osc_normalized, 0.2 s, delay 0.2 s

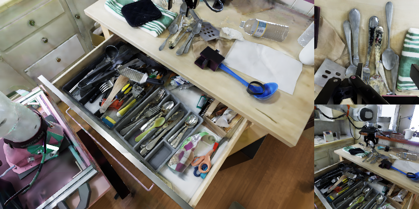R 683 -26 127, -2 0 -100, -30 95 0, 70. Camera 208 -455 593, 29 34 -89, 76 -65 -1

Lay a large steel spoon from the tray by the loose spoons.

done
